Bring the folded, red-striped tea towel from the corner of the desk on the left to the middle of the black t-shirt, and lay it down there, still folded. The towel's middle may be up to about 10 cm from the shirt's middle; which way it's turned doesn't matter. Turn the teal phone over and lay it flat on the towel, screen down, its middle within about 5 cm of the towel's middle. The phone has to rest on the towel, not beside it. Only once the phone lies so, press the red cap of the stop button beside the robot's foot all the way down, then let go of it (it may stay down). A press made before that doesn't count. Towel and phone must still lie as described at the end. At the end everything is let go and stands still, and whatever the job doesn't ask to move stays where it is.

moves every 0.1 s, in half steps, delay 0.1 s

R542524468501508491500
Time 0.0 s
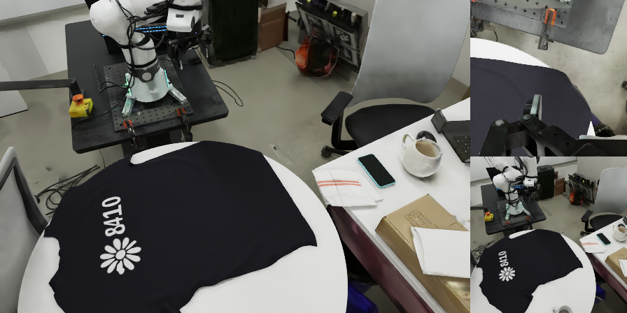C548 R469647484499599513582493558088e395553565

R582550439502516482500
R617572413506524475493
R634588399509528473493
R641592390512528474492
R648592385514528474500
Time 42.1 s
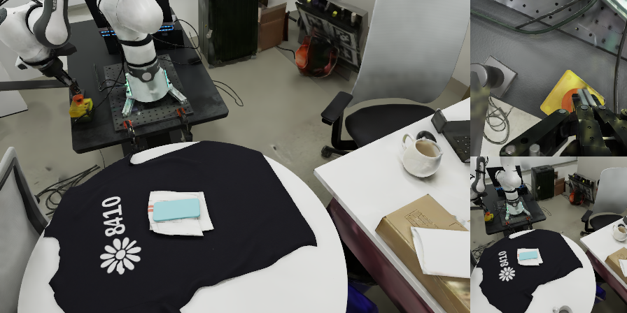C548 R354692513525593525569501428000e406543539

R499536503
R498534501
R500534500
R499536498
R501534497
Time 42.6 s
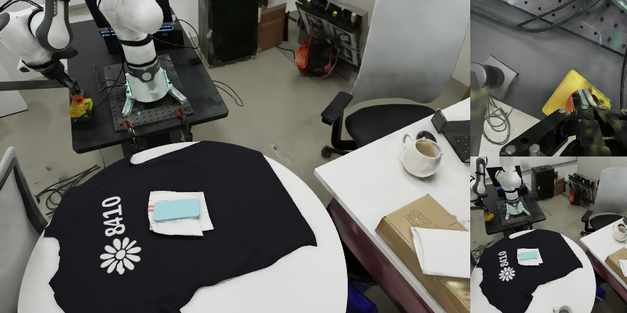C548 R353695513524593526570502428000e404543536

R501536497
R501542497
R501542497
R501546497
R500500500500500500500
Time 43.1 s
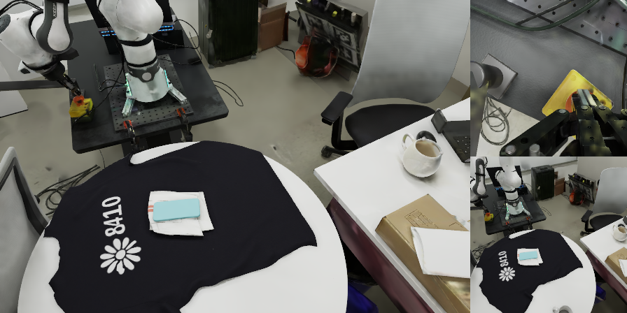C548 R353696513525594525570501428000e403543534

hold
R500498500
hold
R500468500500500500530
R500438500500500500530
R499414492498502501540
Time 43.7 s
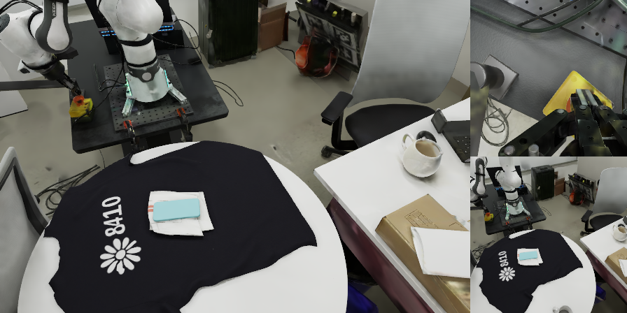C548 R353695514526593526570501429007e404543536

R500400483497502503540
R501404478497502503540
R502410476498502505540
R503440484498504505540
R503468490499504504538
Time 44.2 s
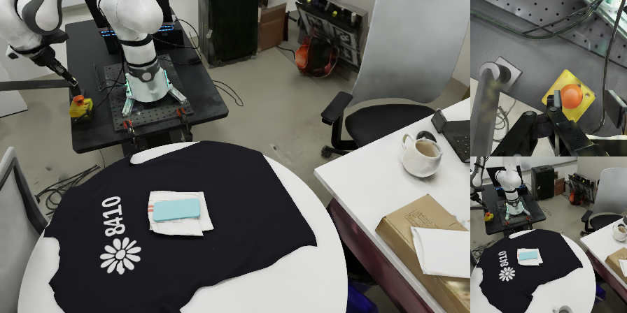C548 R353679511526593526571500429054e414544548

R505488496499504503529
R504500499501504502519
R504502499503504501510
R504504499
R504504501
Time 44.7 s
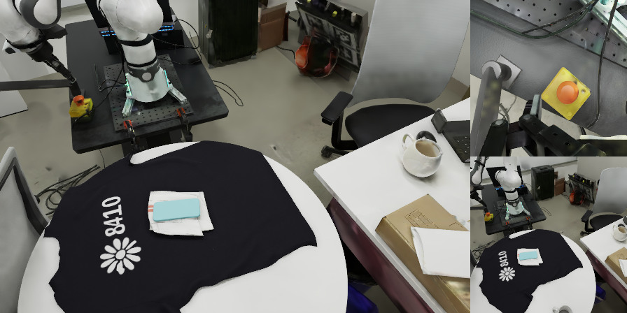C548 R353676510525594525570500429088e416545551

R503504501
R503504501
R502504499
R501504497
R501504497
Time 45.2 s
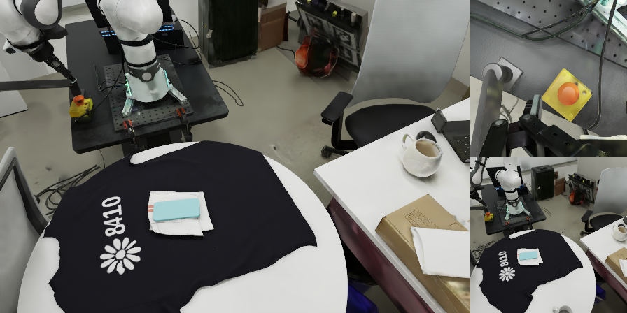C548 R353676511525593526570501428088e417545551

R501502496
R499502496
R499500496
R497500497
R497500497
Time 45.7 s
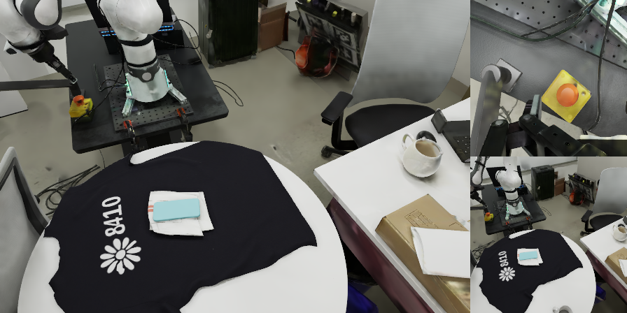C548 R353676511525593526569501428088e417545550

R497500497
R497500497
R497500497
R497500497
hold
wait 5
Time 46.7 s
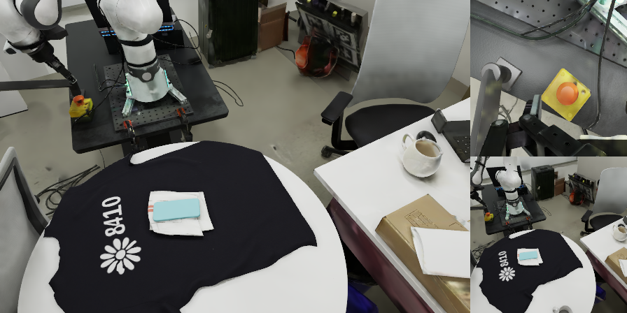C548 R353676510525593525569501428088e417545550

hold
hold
hold
hold
hold
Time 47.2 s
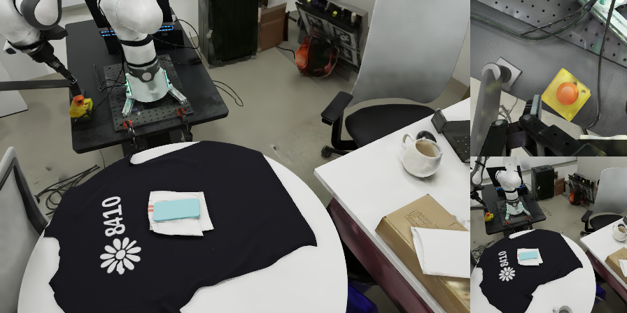C548 R353676510525593525569501428088e417545550

hold
hold
hold
hold
hold
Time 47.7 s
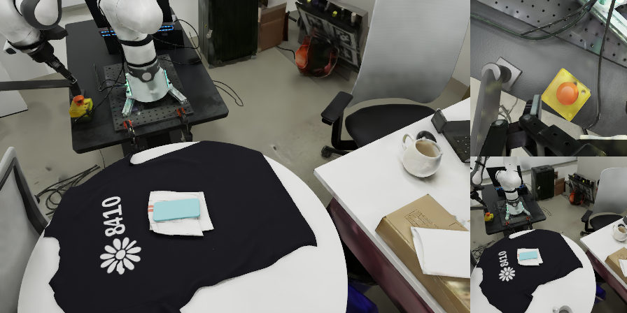C548 R353676510525593525569501428088e417545550

done
